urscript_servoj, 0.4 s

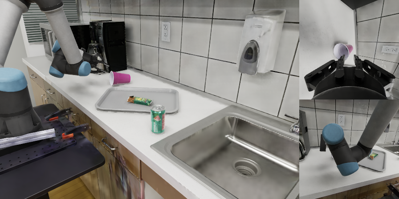R joints -150 -54 122 -209 -127 -64, 533 297 119, 83 -20 -51, 50 -12 86, 32. Camera -69 -855 467, 59 70 -40, 77 -64 0
servoj([-2.6105, -0.9347, 2.1342, -3.6444, -2.2110, -1.1106])
rq_move(159)

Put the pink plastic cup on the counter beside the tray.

servoj([-2.6652, -0.8324, 2.0498, -3.6950, -2.1790, -1.1532])
rq_move(165)
